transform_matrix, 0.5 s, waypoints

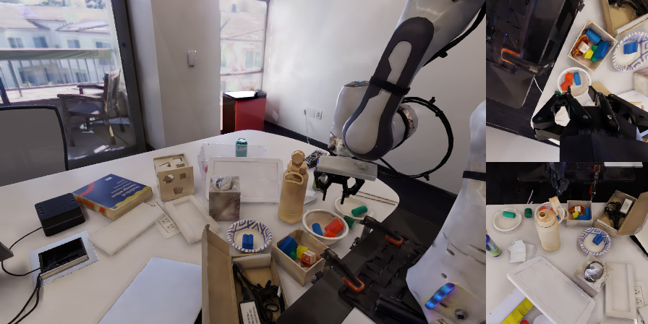R 317 -95 199, 1 -7 -100, 88 48 -3, 47. Camera 36 535 641, 66 -59 -46, -66 -75 4
matrix: -0.478 0.878 0.005 0.317 0.876 0.477 -0.067 -0.095 -0.062 -0.028 -0.998 0.199; gripper: 0.047

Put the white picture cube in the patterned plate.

matrix: -0.785 0.619 0.005 0.309 0.619 0.783 0.060 -0.051 0.033 0.050 -0.998 0.215; gripper: 0.055
